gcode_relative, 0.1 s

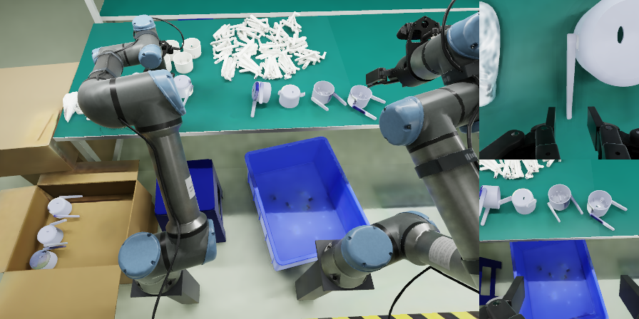R 378 -369 439, 52 0 -85, 0 -100 0, 88. L 755 354 76, 0 0 -100, -32 -95 1, 32. Camera -192 38 1005, 52 -1 -86, -3 -100 -1

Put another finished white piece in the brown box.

T1 G91 G1 X0.0 Y0.0 Z0.0 A0.0 B0.0 C0.0 S87.6
T2 G91 G1 X0.2 Y-0.4 Z-5.5 A0.0 B0.0 C0.0 S32.2
